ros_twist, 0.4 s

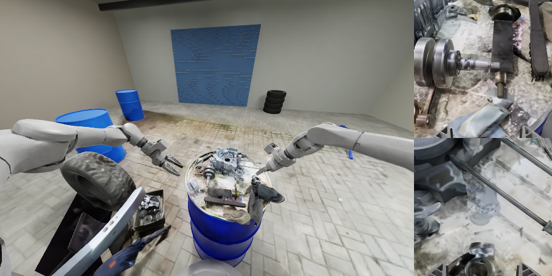R 586 -317 101, 38 19 -91, 45 -89 0, 55. L 559 188 144, -6 -69 -72, -100 9 0, 55. Base. Camera 52 23 669, 86 0 -51, 0 -100 0

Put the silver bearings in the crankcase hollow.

right_twist: {linear: {x: 0.021, y: 0.010, z: -0.049}, angular: {x: 0.02, y: -0.01, z: -0.07}}
right_gripper: {position: 0.056}
left_twist: {linear: {x: 0.000, y: 0.000, z: 0.000}, angular: {x: 0.00, y: 0.00, z: 0.00}}
left_gripper: {position: 0.056}
cmd_vel: {linear: {x: 0.000, y: 0.000}, angular: {z: 0.000}}
